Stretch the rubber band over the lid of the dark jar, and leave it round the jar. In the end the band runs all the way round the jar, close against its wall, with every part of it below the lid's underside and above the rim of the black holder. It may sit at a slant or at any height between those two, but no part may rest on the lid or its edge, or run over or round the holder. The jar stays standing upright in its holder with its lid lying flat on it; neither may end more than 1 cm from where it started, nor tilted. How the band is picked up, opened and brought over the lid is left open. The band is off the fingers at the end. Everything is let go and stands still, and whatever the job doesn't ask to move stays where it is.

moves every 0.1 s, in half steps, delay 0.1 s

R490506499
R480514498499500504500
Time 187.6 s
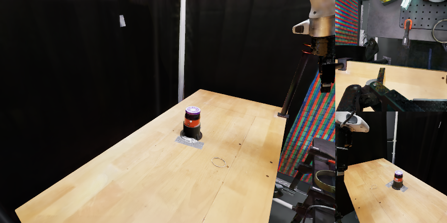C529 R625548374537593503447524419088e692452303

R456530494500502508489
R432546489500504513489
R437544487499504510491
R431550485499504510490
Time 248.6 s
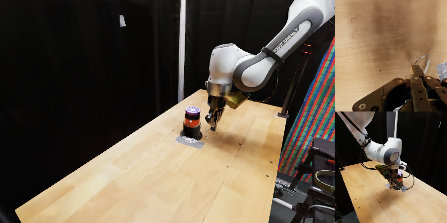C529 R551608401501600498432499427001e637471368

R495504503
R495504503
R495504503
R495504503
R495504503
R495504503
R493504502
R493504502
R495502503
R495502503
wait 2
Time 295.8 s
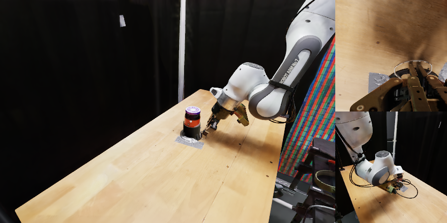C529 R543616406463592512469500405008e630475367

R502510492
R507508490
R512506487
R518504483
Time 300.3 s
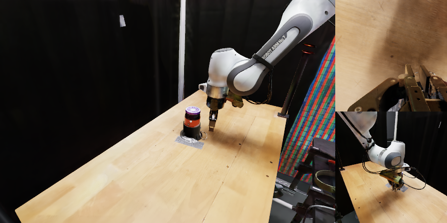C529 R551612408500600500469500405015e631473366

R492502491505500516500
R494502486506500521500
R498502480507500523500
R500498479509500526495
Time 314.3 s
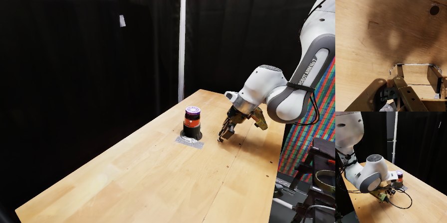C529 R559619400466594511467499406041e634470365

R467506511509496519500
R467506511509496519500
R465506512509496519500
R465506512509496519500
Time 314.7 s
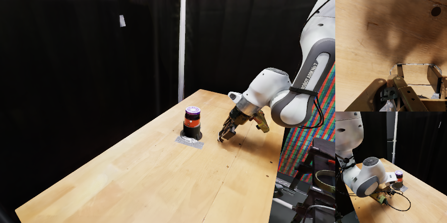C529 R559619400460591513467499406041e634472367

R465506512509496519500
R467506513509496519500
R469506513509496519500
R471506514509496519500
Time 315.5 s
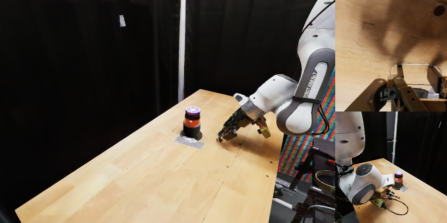C529 R557618400449584517467499406041e632476370

R474506515509496518500
R474506515509498519500
R474506515509498519500
R474506515509498519500
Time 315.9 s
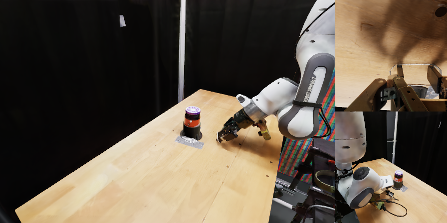C529 R557618400443580518467499405041e631478372

R477506514509496518500
R479506514509496518500
R479504514508496515500
R481504515506498514500
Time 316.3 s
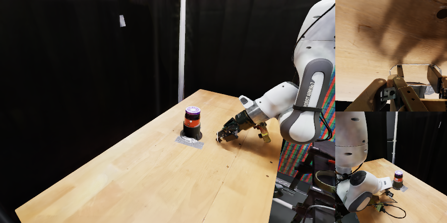C529 R556618400439576520468499405041e630481374

R481504515507498513500
R481502515507498513500
R481502515507498511500
R481502515506498508500
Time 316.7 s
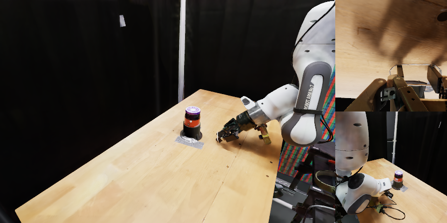C529 R556618400436574521467499405041e629483375

R481502515506496508500
R481502515505496506500
R481502515505498506500
R483502515
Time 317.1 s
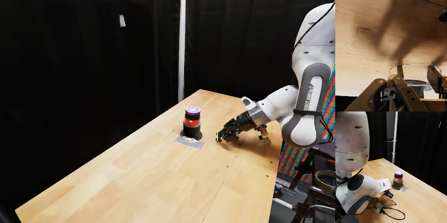C529 R556618400435573521468499405041e629484376

R488504511
R494502506
R497502503
hold
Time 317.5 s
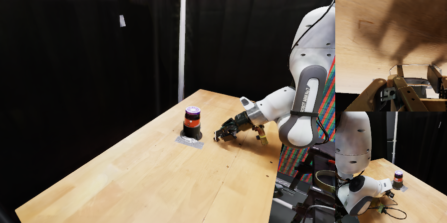C529 R554618402433571522469500405041e628486377

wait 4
R500498500
R498492499
R498486499
R498478499
R500466500
R503454499497500495500
R505440497495500488500
R509430492493500481500
R514424488491502476500
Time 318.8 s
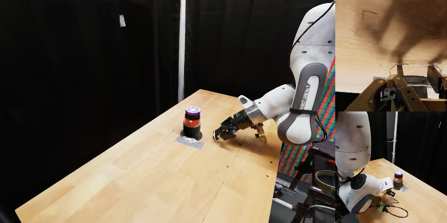C529 R553616403436573521470501405041e630482374

R521422481487504473500
R525436481490504480500
R526450483493504487500
R526466483496504492500
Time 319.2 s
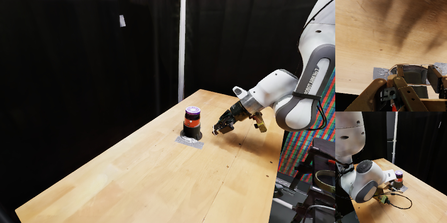C529 R552609403443580519470501405041e634473369

R524480482495504496500
R521482481495504496500
R517482485496504499500
R512480487
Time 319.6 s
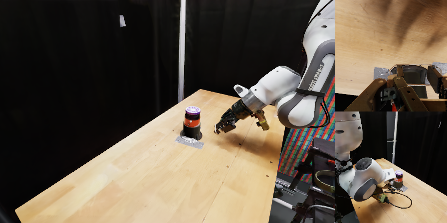C529 R554609402444581518470501405041e636471367

R509482492
R504486495
R503494499
hold
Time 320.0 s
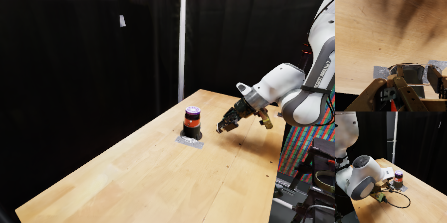C529 R555606401445581518469500405041e637469365

R497504501
R497506503
R495504503
R495504503
R495504503
R495504503
R495504503
R495504503
R495504503
R495504503
R495504503
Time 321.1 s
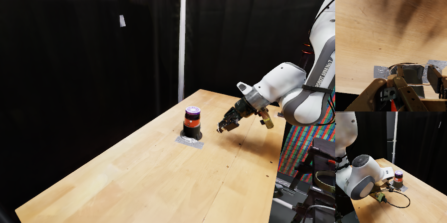C529 R556606401445582518469500405041e638468365

R495502503
hold
hold
hold
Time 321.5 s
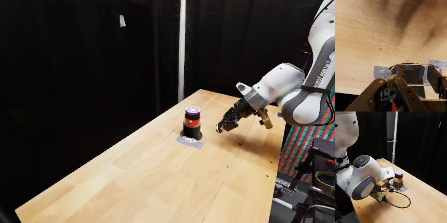C529 R555606401445581518469500405041e637469366

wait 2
R501494496499500497500
R502488494499500496500
R503474490497500491500
R506460487494500486500
R508436482492502479500
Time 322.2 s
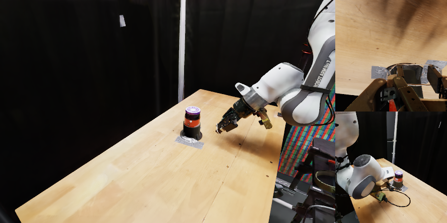C529 R554606400446582516470499405041e639468365

R513420479491502474500
R519428487495504477500
R523436488495504477500
R525446487494504479500
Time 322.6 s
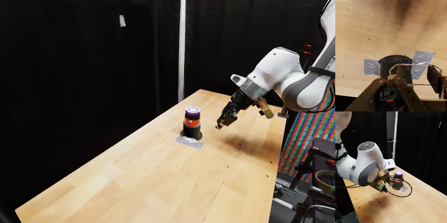C529 R553597396453588511471496404041e648462362

R518444476488504477500
R515450479490504480500
R510438468484502476500
R508428454477500474500
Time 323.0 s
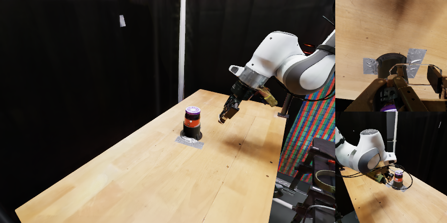C529 R554589393461592506468493405041e659458361

R500416441469498471500
R493410435464496474500
R484416432459496483500
R477420428454498492500
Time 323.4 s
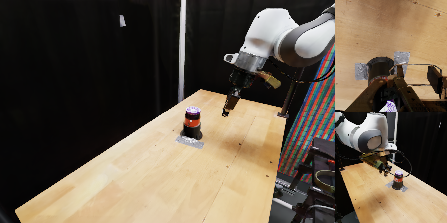C529 R553578386475597495466486407041e665456358

R468432427453500502500
R463438425450500512500
R459444424450500520500
R455448423449502524500
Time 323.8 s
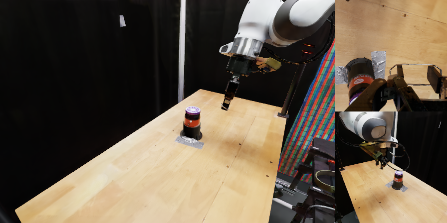C529 R548567376473593475465466413041e670459365

R454448425449502528500
R452444424449502530500
R451438428450502533500
R448434431450504533500
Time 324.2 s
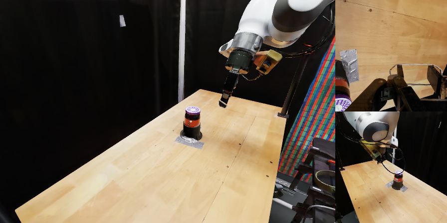C529 R543561369463583458467447422041e675465374

R450432432450504533500
R452430433450504533500
R457426436450504533500
R460424439450502533500
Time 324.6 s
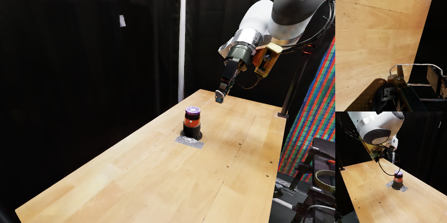C529 R536551362451567443474427437041e681474383

R467420446448502532500
R470418449447502534500
R473414452447502534500
R476410455448502532500e517606553
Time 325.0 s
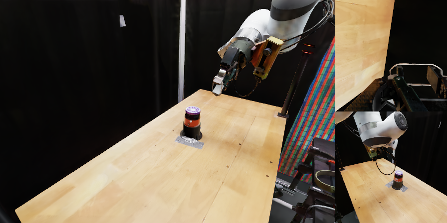C529 R532540357442545432483412455041e684486392

R480408458448502532500e512608548
R481408460448502532500
R485408466449502530500
R490408472449500530500
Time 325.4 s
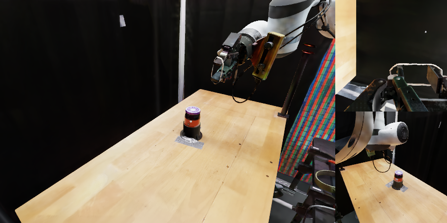C529 R529528354437520425496403477041e687500398

R496406478449500530500
R500404485448498532500
R505404491448498532500
R506404494448498532500e491596514
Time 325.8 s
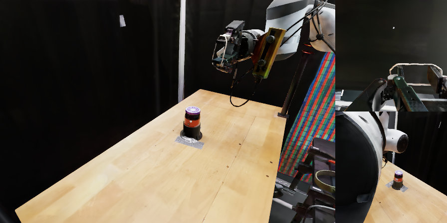C529 R529515353436495424509400499041e688515402

R509404497448498532500e489584509
R511406499451498531500
R518410503454496532500
R523412507454496532500
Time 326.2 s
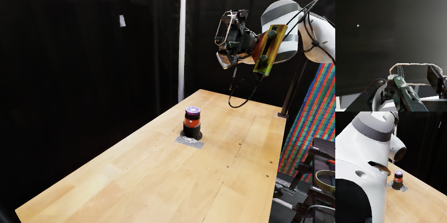C529 R530502355438468428523405522041e688528403

R527414515453496536500e484568499
R531416520453496538500e484556497
R533420527455496536500
R532426531460498536500
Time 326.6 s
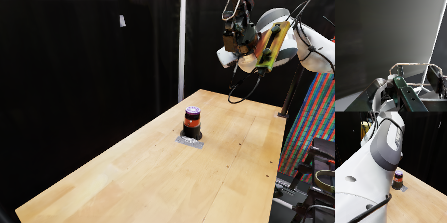C529 R535490359445444437537417542041e687538403

R533432535460498536500e485506502
R534436538460498536500e484496503
R534448540460498534500
R533454542461498532500
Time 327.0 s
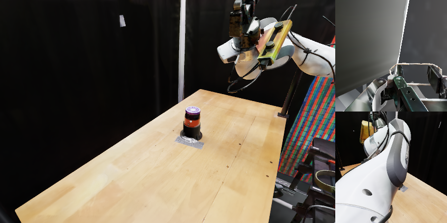C529 R542478366459423452551437558041e686541403

R531460541463500530500e482492505
R531464541463500530500e480490504
R525472535469500526500
R518478529473500519500
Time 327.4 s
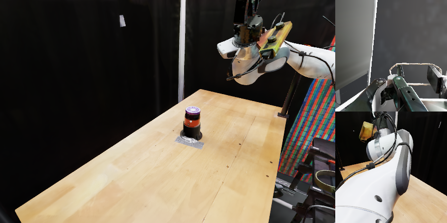C529 R548472373471411464558454567041e686542403

R509484519479500514500e483462507
R506490514482500511500e487450508
R497498503489500507500
R487502494
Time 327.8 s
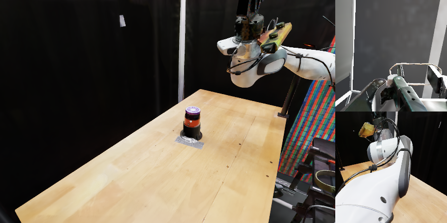C529 R552469378479405475562468572041e684542403

R485502489
R483502486
R483504486
R483504486
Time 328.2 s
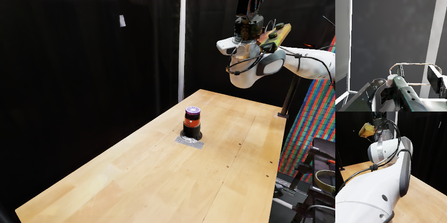C529 R552468378480405475562468572041e684541403

R484504484
R488502486
R491500489
R498500493
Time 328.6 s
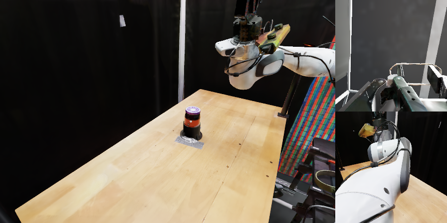C529 R550469376479405475562468572041e683537404

hold
hold
R503502503
R505502504
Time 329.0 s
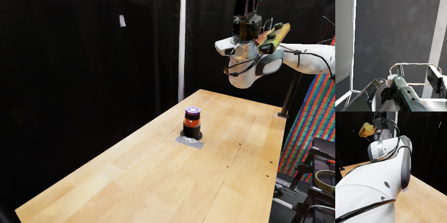C529 R549469376478406474562466571041e683535404

R505500504
R505500504
R505500504
R505500504
R506500502
R504500501
R504500501
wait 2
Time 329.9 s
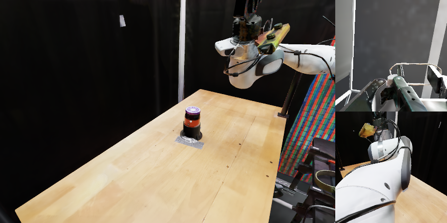C529 R549469376478406474562466571041e683535404

hold
hold
hold
hold
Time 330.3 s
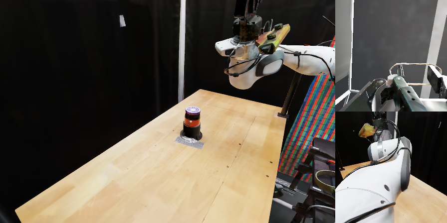C529 R550469377479405475562468572041e683536404

hold
R503498503500500500500
R506496506497500503500
R519494521489500509493e499476502
R530490532483500515492e495474503
R536490545474500521486
R537492549472502523492
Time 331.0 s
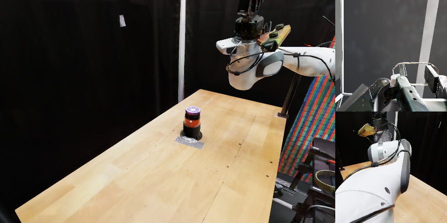C529 R555468381486402483562478575031e683537404

R538492554469504524487e480480504
R540494561466504527494e474482504
R538502560464504528489
R533506556466504527495
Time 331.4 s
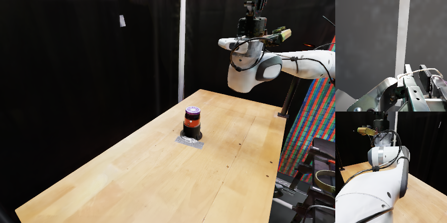C529 R562467389498400498564497577018e682538404

R517504539475504519495e467466506
R517506541476504518494e467462506
R513508538478504516495
R511506531483504514500
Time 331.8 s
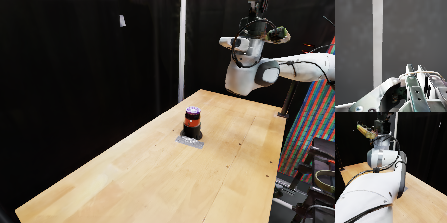C529 R569468396510401513562517576010e679538404

R502500520491506510500e473436506
R501500517491506508500e473428506
R496498511494506506500
R494494505497504503500
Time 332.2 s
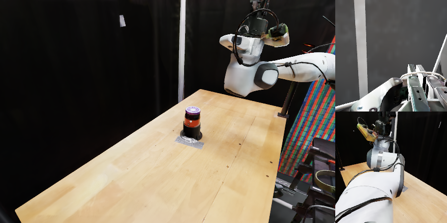C529 R573470402518405523561530574008e677536404

R492492504497504503500e472416502
R494494505497504503500e472414502
R493494502497504503496
R492490498501504503500
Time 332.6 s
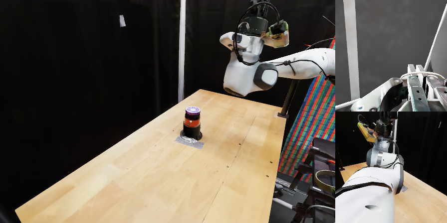C529 R574471404522406528560535572007e676532405

R489490495e475434499
R487492494e480442498
R484492491
R481490488505502497500
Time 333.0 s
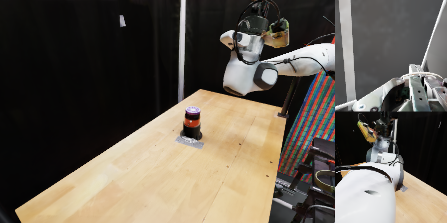C529 R576471405524407529560538571004e675528405

R483490488505502497497
R482492490
R485492489
R488490490
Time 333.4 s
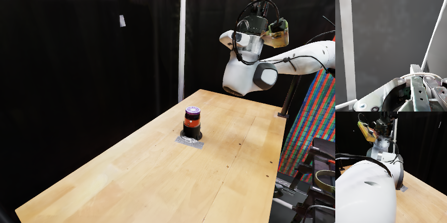C529 R575470405523407529560537571000e674525405

R492492493
R497496497
hold
R501504503
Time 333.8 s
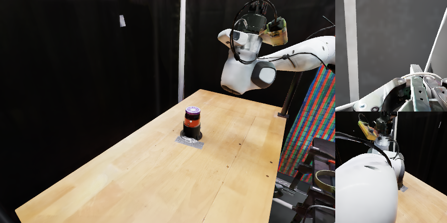C529 R573469403523406526561535571000e672522405

R503506505
R503504503
R503502503
R503502503
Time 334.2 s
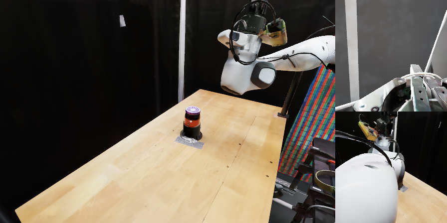C529 R573469403522406526561535571000e672521405

R503502503
R503502503
R503502503
R503502503
R503502503
R504502501
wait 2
R503498499
